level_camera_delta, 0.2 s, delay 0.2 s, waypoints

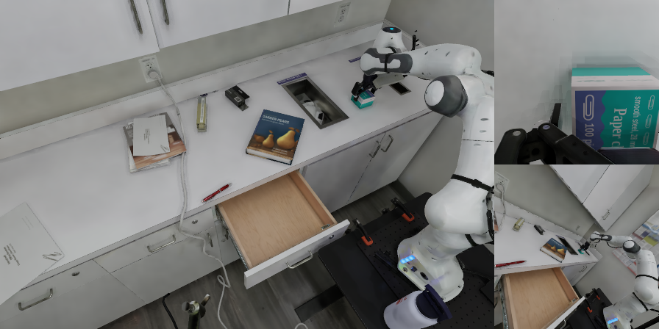R 556 957 1103, -1 100 0, -92 -1 -38, 88. Camera 983, 0 80 59, 100 0 0

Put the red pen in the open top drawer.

R499495496500501500500
